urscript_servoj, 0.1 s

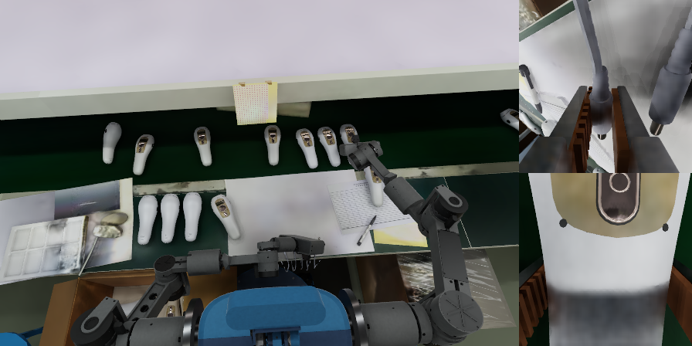R joints -12 72 -37 -111 -50 -154, 675 -407 29, 53 -5 -85, 0 -100 6, 51. L joints 31 110 -69 -49 47 106, 270 -194 28, 15 -67 -73, 38 72 -58, 9. Camera 22 14 1124, 46 -1 -89, -6 -100 -2
servoj([-0.2131, 1.2639, -0.6448, -1.9451, -0.8746, -2.6832]) # right
rq_move(66) # right
servoj([0.5377, 1.9268, -1.1964, -0.8466, 0.8254, 1.8424]) # left
rq_move(221) # left

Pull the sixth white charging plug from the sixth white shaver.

rq_move(4) # right
servoj([0.5329, 1.9327, -1.1904, -0.8531, 0.8308, 1.8438]) # left
rq_move(171) # left
